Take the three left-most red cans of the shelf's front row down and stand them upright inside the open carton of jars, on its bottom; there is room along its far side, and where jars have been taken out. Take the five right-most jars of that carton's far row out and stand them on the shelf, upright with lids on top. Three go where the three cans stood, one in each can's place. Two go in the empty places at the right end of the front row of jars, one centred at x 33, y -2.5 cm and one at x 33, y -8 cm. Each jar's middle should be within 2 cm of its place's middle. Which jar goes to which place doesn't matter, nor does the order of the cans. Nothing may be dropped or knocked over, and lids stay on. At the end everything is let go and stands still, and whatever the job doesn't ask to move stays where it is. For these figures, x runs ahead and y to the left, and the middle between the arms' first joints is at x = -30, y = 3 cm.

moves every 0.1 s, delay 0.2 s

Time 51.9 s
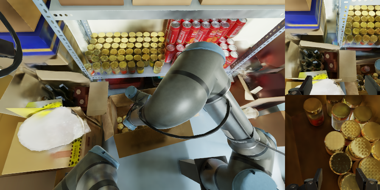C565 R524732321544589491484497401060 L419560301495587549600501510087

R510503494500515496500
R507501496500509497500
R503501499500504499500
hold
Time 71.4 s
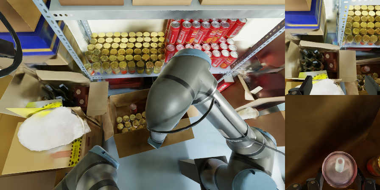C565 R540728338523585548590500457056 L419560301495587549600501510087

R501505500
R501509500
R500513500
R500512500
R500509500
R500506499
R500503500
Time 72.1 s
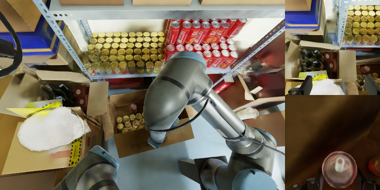C565 R540732338523585548590500457056 L419560301495587549600501510087

R500502500
R500501500500499500514
R500500499500499500511
R500500499500499500511
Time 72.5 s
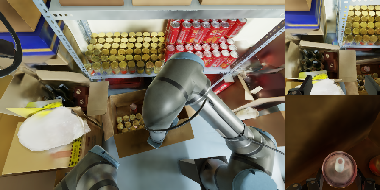C565 R540733339523585548590500457056 L419560301495587549600501510087

R500500499500500500506
R500497500
R500495500
R500490500
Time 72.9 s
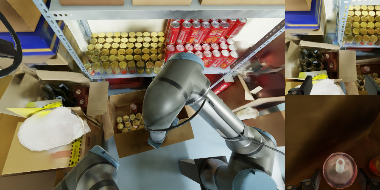C565 R541733338522585548591500458067 L419560301495587549600501510087

R499486500
R499484500
R499484499
R500485498
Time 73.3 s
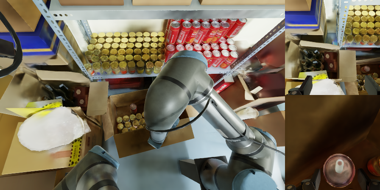C565 R541730338522585548590500457067 L419560301495587549600501510087

R500484498
R500485497500500500494
R499484497500500500494
R499485496500500500494
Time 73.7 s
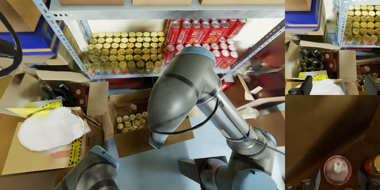C565 R541724338522585548590500457067 L419560301495587549600501510087

R500485496
R500486495
R500485494
R499490496
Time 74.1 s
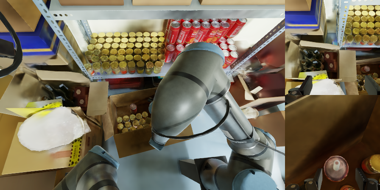C565 R541720336522585548590500457060 L419560301495587549600501510087

R500495498
hold
hold
R500511493498497500500
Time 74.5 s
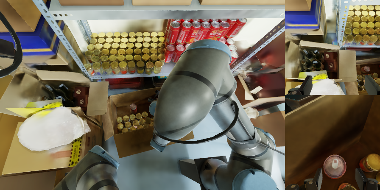C565 R541717335522585548590500457060 L419560301495587549600501510087

R501536476493490502500
R504557459488484504500
R505552459488484504500
R504526477493491502500
R501507493498497501500
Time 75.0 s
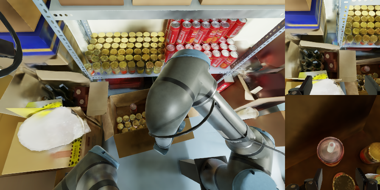C565 R541729326514590542595500469060 L419560301495587549600501510087

hold
hold
hold
hold
